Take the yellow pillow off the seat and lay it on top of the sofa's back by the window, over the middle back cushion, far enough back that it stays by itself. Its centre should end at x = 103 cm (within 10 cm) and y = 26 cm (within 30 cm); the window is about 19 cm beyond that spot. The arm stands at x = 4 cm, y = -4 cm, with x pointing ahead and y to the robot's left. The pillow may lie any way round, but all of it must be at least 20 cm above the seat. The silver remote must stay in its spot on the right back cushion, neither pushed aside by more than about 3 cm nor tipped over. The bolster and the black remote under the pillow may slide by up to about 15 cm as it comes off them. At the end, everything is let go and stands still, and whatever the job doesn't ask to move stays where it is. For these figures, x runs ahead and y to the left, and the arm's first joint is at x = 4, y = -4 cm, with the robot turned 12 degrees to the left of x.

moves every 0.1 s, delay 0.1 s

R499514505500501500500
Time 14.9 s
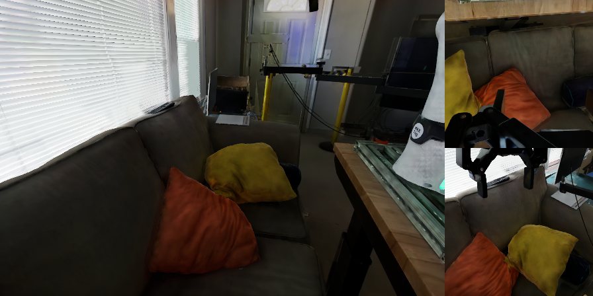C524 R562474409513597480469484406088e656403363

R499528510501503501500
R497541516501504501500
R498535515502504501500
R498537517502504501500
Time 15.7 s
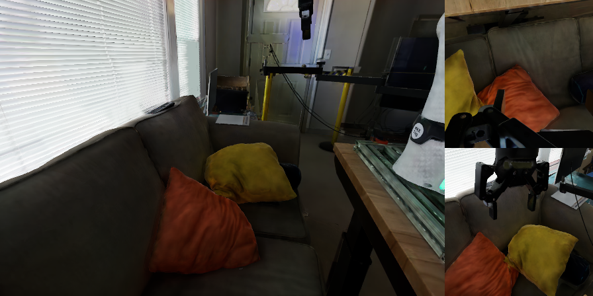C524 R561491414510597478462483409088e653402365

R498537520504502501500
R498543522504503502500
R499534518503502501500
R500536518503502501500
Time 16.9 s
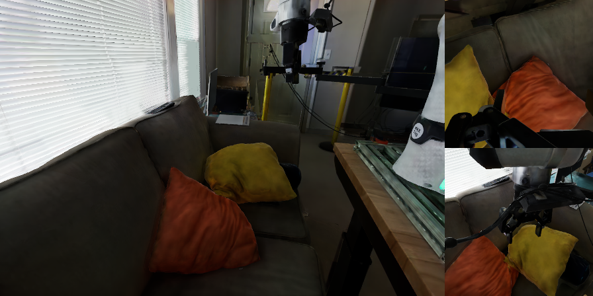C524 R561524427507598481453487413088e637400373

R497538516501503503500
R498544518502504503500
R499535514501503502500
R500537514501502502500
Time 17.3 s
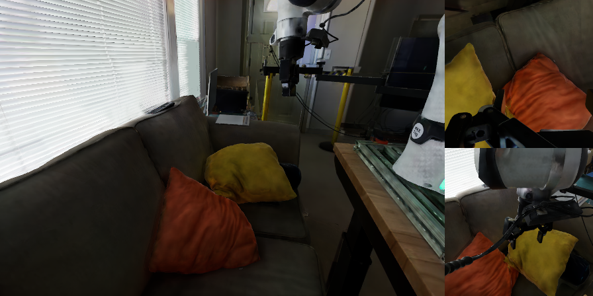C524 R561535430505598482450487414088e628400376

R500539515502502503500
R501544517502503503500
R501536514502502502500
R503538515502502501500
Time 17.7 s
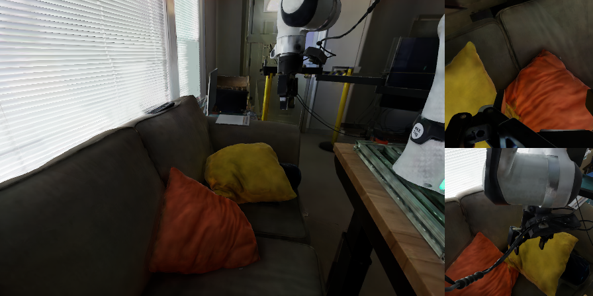C524 R562546433503598482447487416088e619401380

R503540516502502502500
R504544517502502502500
R504535516
R505537517502501500500
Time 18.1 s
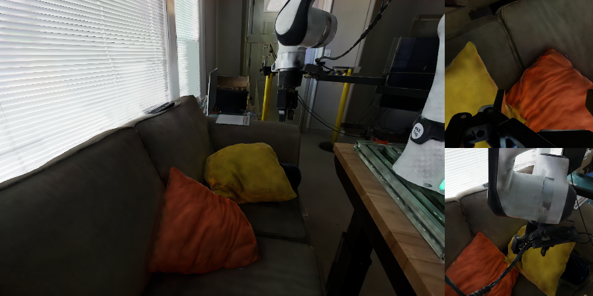C524 R563557436502598482445486418088e608404384

R503539518502502501500
R503544519503502502500
R503536517503501501500
R504539517502501501500
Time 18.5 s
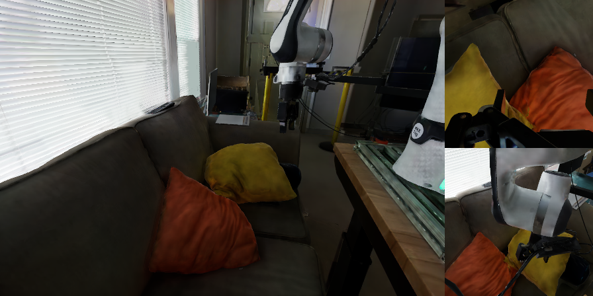C524 R566567438501599483442486419088e599409389

R504541518502501501500
R504545519502502502500
R503536517
R504538517502501501500
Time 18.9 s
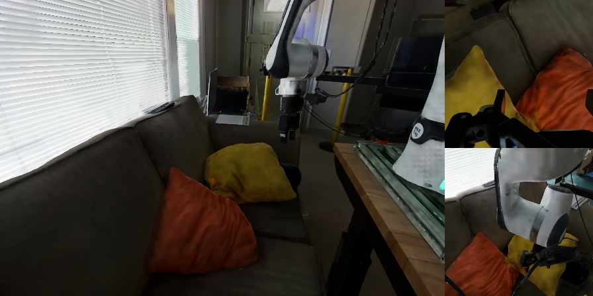C524 R569578441500599483441487421088e591416395

R504540518503502501500
R504545519503502502500
R503537516503501501500
R504539517502501501500
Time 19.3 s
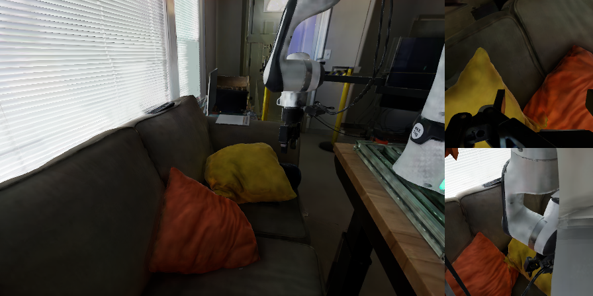C524 R571589443500599484439487422088e586424403

R504541518503502502500
R504543518503502502500
R503537516503502502500
R503534515502501502500
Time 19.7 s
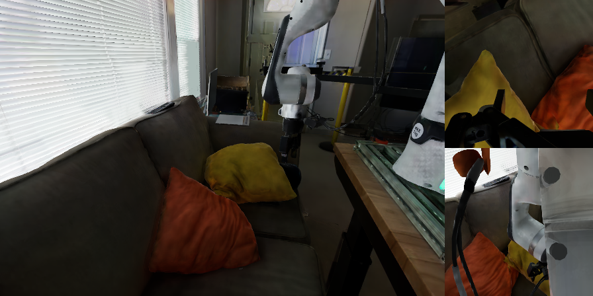C524 R574600446499599484437487423088e583432411

R501530515502501502500
R500526514503501502500
R499522514503501502500
R499519512503501501500
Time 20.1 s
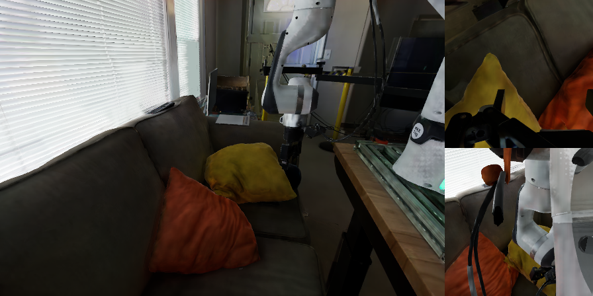C524 R576608448498599484436487424088e583439418

R498515511503501501500
R498513511503501501500
R498512510503500501500
R499511510503500502500
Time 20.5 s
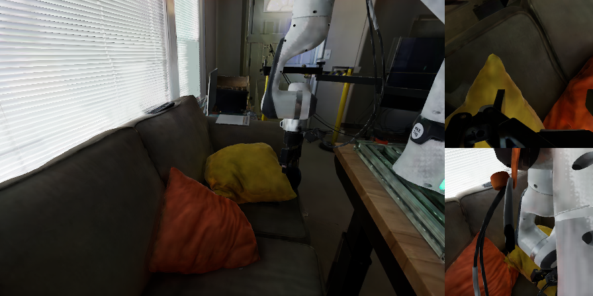C524 R577612449498599485435487425088e583444421

R499511510503500502500
R499509509
R498506509
R497503508
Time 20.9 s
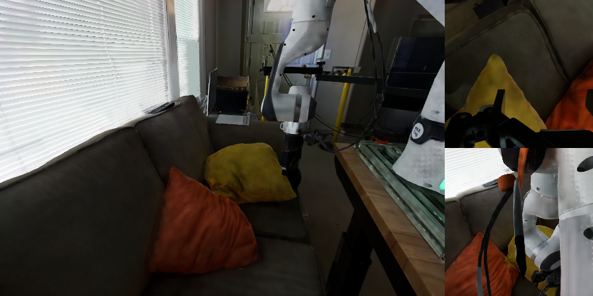C524 R578615449498599485435487425088e583446423

R496501507
R496501507
R497501507
R498501506
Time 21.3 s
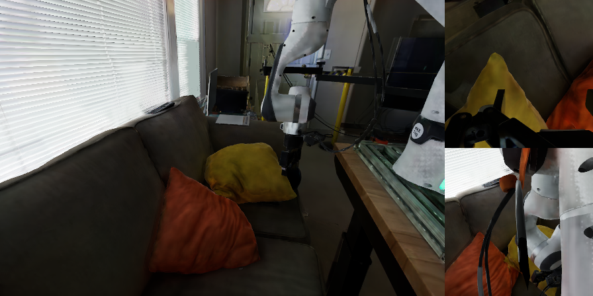C524 R577615450497599486435488425088e584446423

R499501504
R500501502
hold
hold
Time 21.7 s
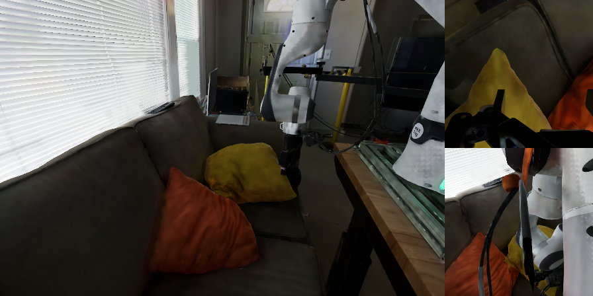C524 R577616451496599487435488425088e584447424

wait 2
R508510506
R516521513499500501500
R517523514
R521530518499501502500
R522534519499501503500
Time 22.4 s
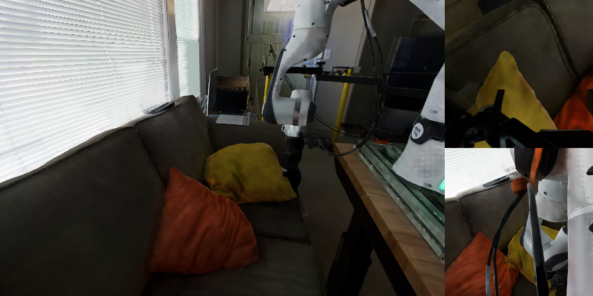C524 R580620454496599487435488425088e587451428

R517530517499500503500
R514535515499500504500
R511539513498500505500
R506533509499500504500
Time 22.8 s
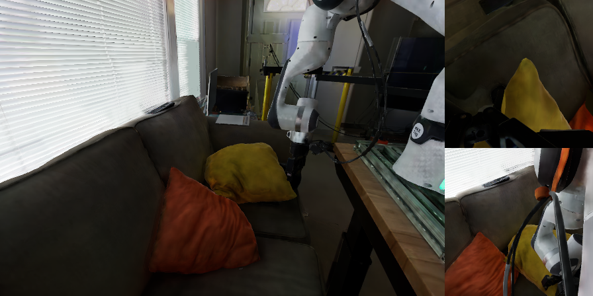C524 R587629459493599486435485426088e593459435

R503533505498499504500
R499532502498499505500
R496524501498499504500
R496523500498499504500
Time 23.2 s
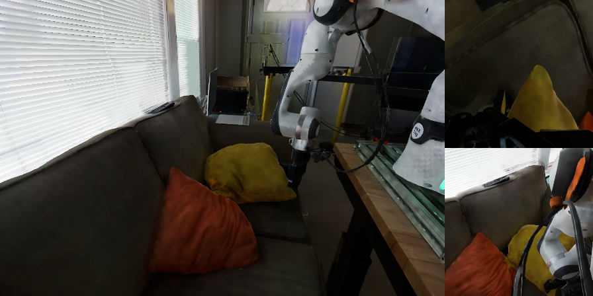C524 R588638460488598484435480426088e598468440

R496520500498499503500
R496518499497499503500
R497513499498498503500
R497512499497498503500
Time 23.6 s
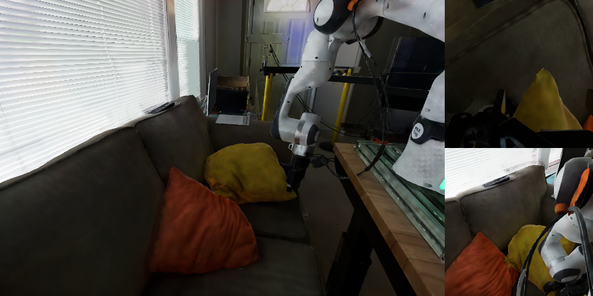C524 R588643459486598483435478427088e600473441

R497510499497498503500
R497510499497498503500
R497510497497498504500
R497511496496498504500
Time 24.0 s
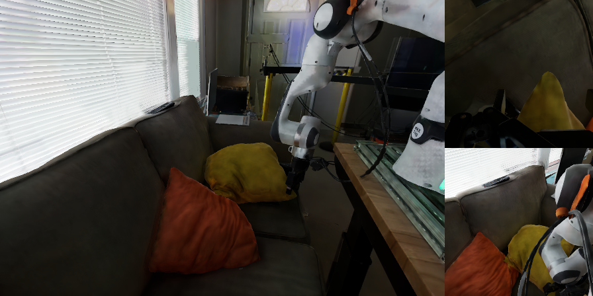C524 R588646460485597483435477427088e601477442

R497509497496498504500
R498507498497498503500
R497503498497498502500
R497501497497498502500
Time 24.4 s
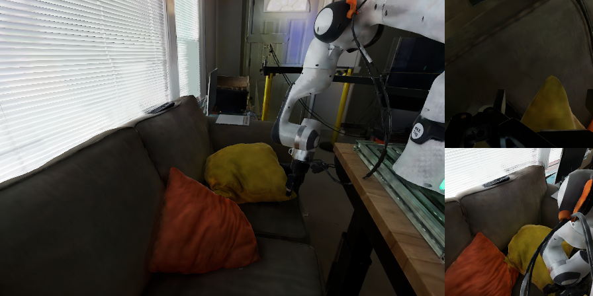C524 R588649459483597482436475427088e602479443

R497500497497498502500
R497500497497498502500
R499500498
hold
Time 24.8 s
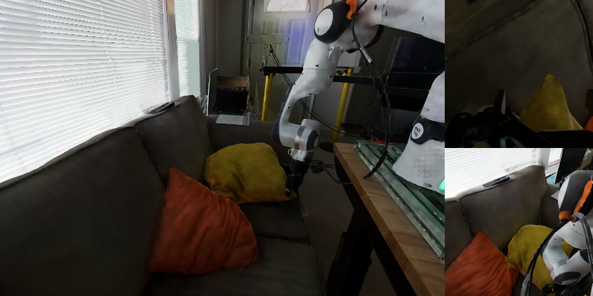C524 R586649459482596480438473427088e603479443

hold
hold
hold
hold
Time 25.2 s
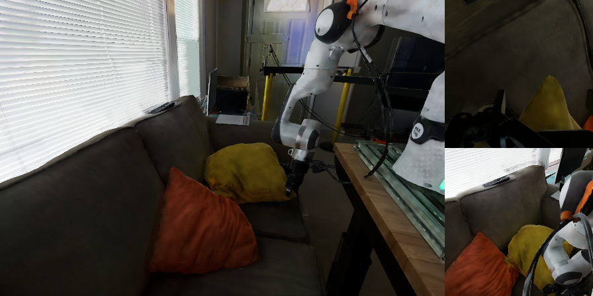C524 R587649459481596479438472427088e603479443

hold
R498507499500500499491
R497514497500500499491
R497514497501500499460
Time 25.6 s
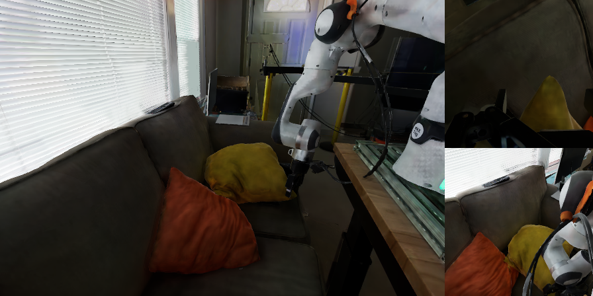C524 R587650459481596479437472427082e603480443

R498512498501499499460
R498507500501499499460
R498504502501499500460
R498501502501500500460
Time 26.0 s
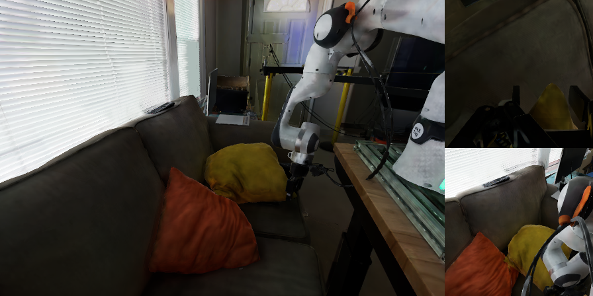C524 R586653458481596478437471427053e603483443

R499501502501500500460
R499501501501500499460
R499500501501500499460
R499500501501500499460
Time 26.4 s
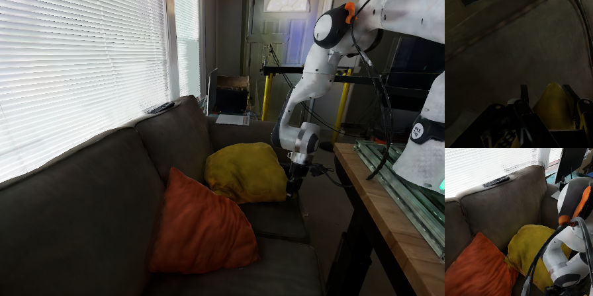C524 R586653458481596478437471427041e603483443

R499500501501500499460
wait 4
R498489503502500495490
R497478503503501491490
R496467504504501487490
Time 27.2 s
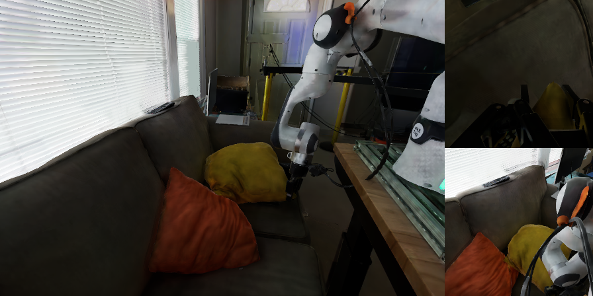C524 R586653458483596479437473428041e600482442

R494457505505501484490
R492449506505501483490
R490444505504501483490
R485433506502500481490
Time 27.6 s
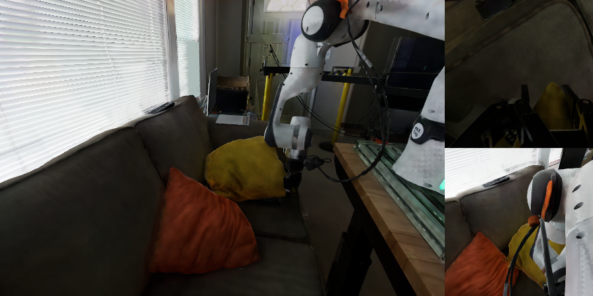C524 R586645459498599483432486428040e586476434

R481424506500500480490
R476416507499500478490
R479433504499500485490
R481433504498500483490
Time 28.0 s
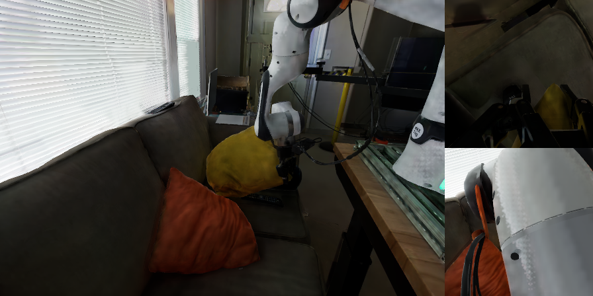C524 R581628462520597486431504427037e567466415

R487435504496499481490
R486431508495498477490
R484429507495496475490
R484431507495495474490
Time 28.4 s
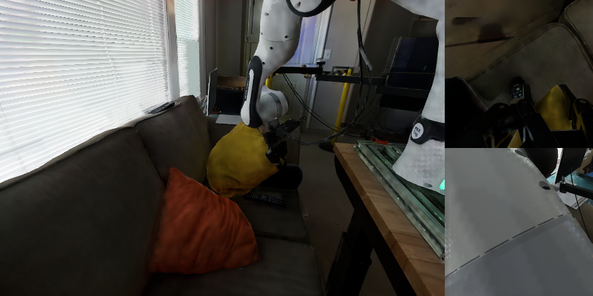C524 R573610463540591486436517425035e559460399

R486434506495493474490
R488437506494492473490
R491440506494490473490
R494443506495489472490
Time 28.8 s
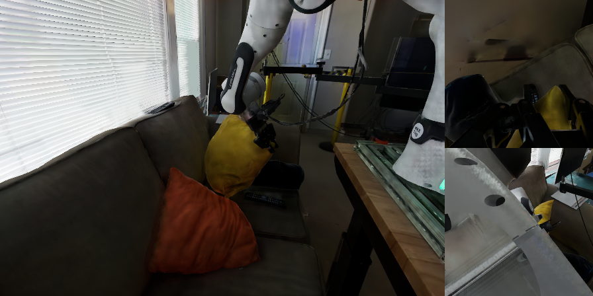C524 R563591465561578490449530420034e556458390

R496446507496488473490
R496446507497486473490
R496445507498486473490
R496443506498485473490
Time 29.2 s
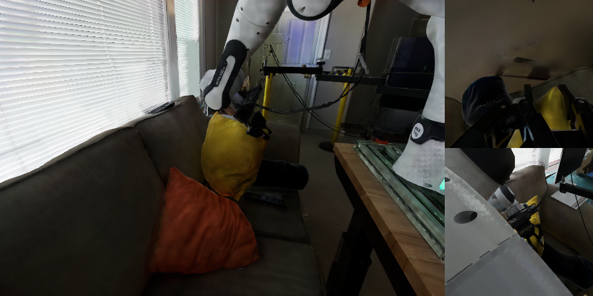C524 R556576466578562501470539413033e554461385

R498439506500485474490
R501435506501484475468
R505430505502484477470
R508426504504484478471
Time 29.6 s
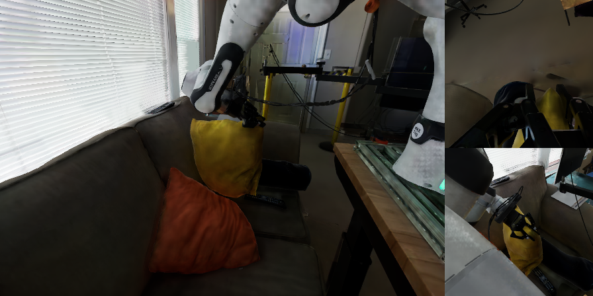C524 R549562468587544520497546411028e552463377

R512421500506484481472
R516417495508485484473
R518415489510486491474
R519415486512486499475
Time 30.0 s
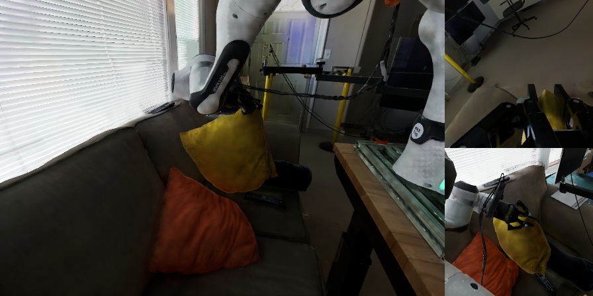C524 R544542468586525544525554420025e552459365

R521420483513486506475
R525425480512487510490
R527431478512487512490
R528436479511487513490
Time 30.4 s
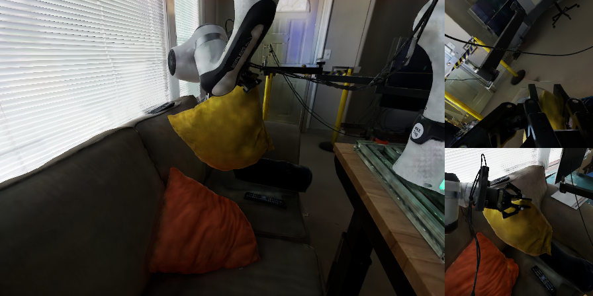C524 R540518465575517564538568438024e560444349

R528440480510487514490
R527443481510486514490
R525445482510486514490
R524448484510486513490
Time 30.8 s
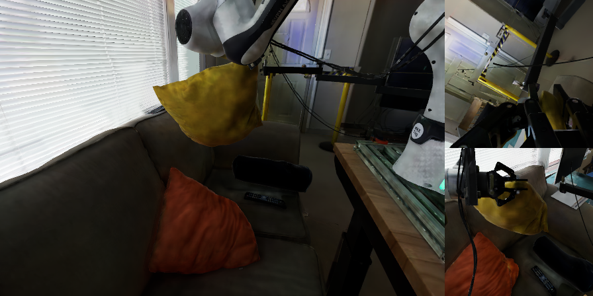C524 R539495458559513580538582458024e578426338

R522451485510486513490
R521453487510486513490
R518455488510486512490
R514456490511487511490
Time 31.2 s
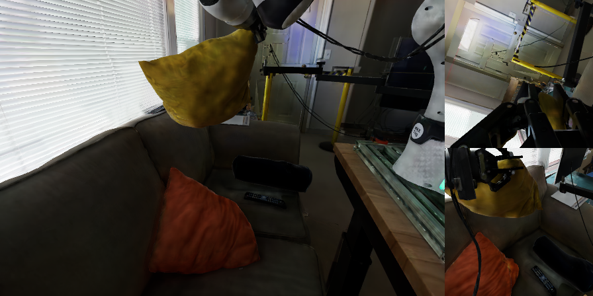C524 R538476452540508591532592478023e599412336

R507470495510490509490
R503480501508493507490
R503487506507496505490
R505489510506498504490
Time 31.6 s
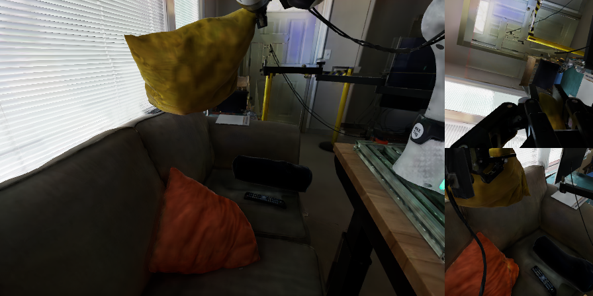C524 R535467447526506596524596488023e612408334

R507489511506499503490
R508489511505500503490
R508490511505500503490
R508490510505500503490
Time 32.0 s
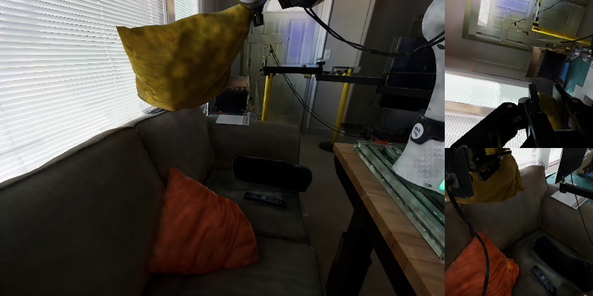C524 R532466446521505598520597491023e613408333

R509490510505500502490
R512491511504501501490
R514492511504503501490
R516493512504504500490
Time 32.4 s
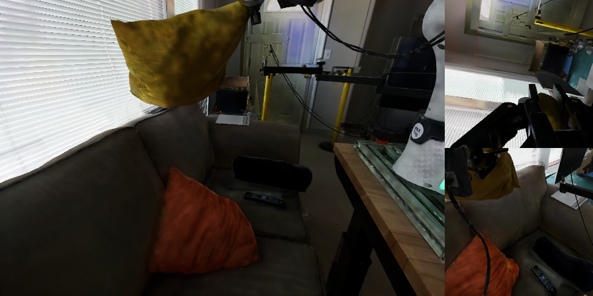C524 R530465446517505598518598492023e614408332

R516494512504504500490
R516494512504504500490
R516494512504504500490
R515494511503504500490
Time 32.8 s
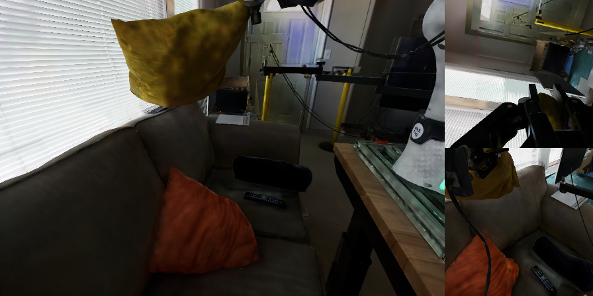C524 R530465447517504598518598493023e614409332

R511495508503503500490
R506496504
R503497500
R501498498
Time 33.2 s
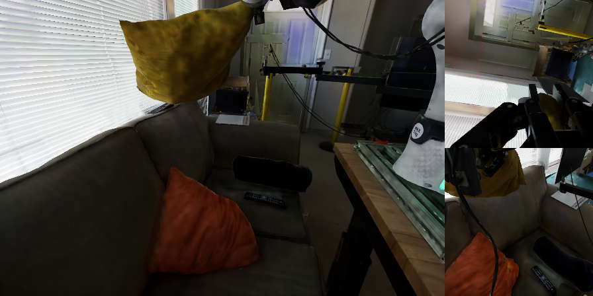C524 R533464450520502598518598495023e613409332

R500499498
R499500498
R499501498
R499501498
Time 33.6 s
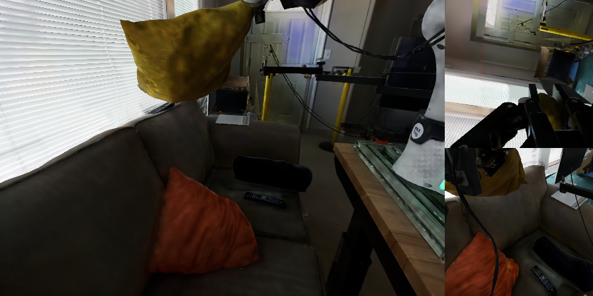C524 R534463449520501598518598496023e613409331

R499501499
hold
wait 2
R485504501499496502490
R470507503499491505490
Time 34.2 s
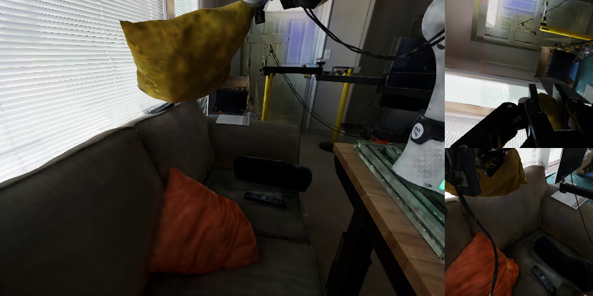C524 R533463449520500598518598496023e613409331

R456510506499487507490
R460510508497489506490
R457511511496488507490
R454512512496487507490
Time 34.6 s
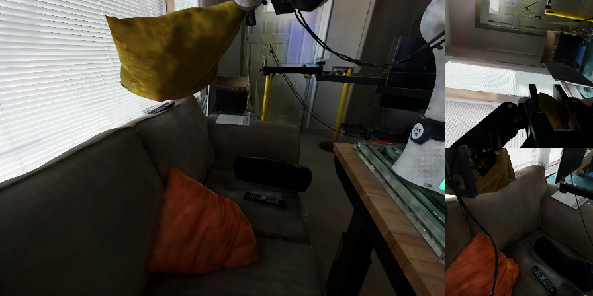C524 R525465448510499599513599499022e611409333

R447513512496485509490
R458512510496489507490
R457512510496488507490
R454512510496487508490
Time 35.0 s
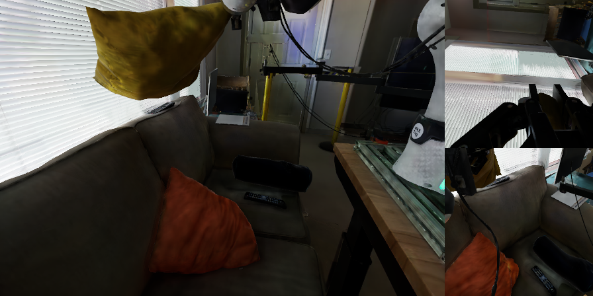C524 R513467450498499600507600501022e607408337

R447513511496485509490
R459511510495488507490
R458510510495488507490
R455511509495487507490
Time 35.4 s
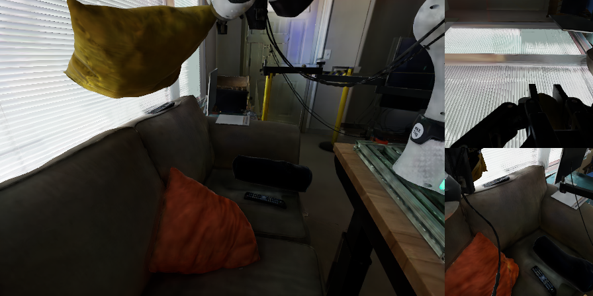C524 R502470451486498599500600502022e601409341

R448513509495485508490
R459510508495489506490
R460511508495489505490
R457513507496489505490
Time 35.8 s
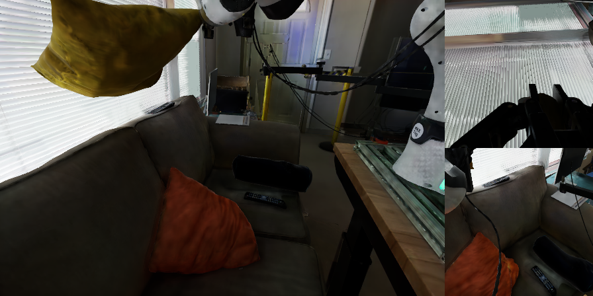C524 R490473453474499597494600499022e596410344

R451516506496487505490
R461513506497490504490
R461516506497490502490
R458519505497490502490
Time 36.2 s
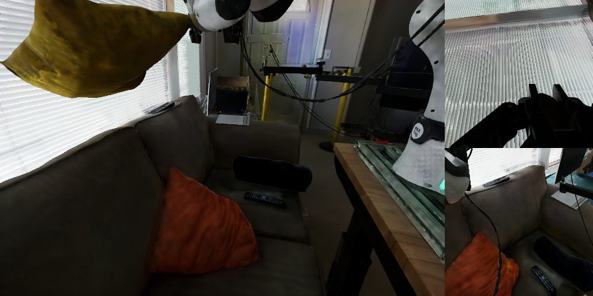C524 R479476453464499593490599497022e589414345

R453523504497489501490
R462518505497492501490
R462520505497491501490
R459521505496491501490
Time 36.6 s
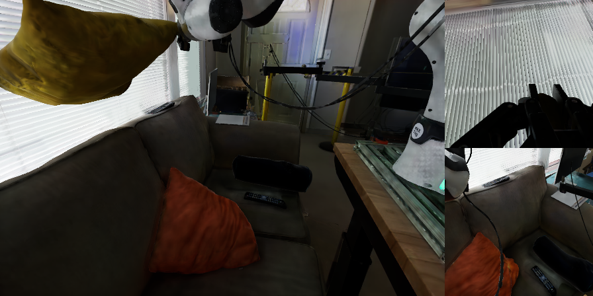C524 R468482453456499590489599495022e581419345

R454524504496489501490
R463519505496492500490
R462520506496492500490
R460521506495491500490
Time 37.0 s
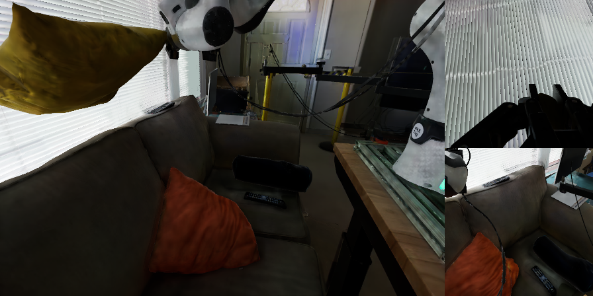C524 R458488453448500586489599494022e574426346

R455523505495489500490
R465518506495492500490
R464520506495492500490
R462522506495491500490
